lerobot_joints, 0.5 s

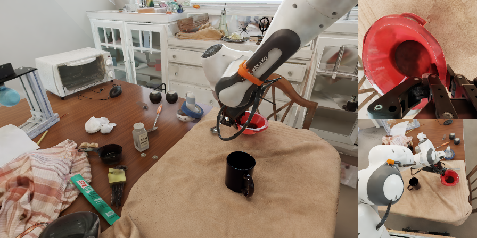R joints 15 39 -30 -107 -9 133 26, 569 -208 63, -22 -37 -90, 45 78 -43, 15. Camera 381 535 537, 45 -73 -52, -86 -52 -2
{"j1.pos": 14.6, "j2.pos": 39.0, "j3.pos": -29.7, "j4.pos": -106.8, "j5.pos": -8.8, "j6.pos": 132.5, "j7.pos": 25.8, "grip.pos": 17}

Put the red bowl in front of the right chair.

{"j1.pos": 14.5, "j2.pos": 39.3, "j3.pos": -29.1, "j4.pos": -107.7, "j5.pos": -8.4, "j6.pos": 133.9, "j7.pos": 26.0, "grip.pos": 55}
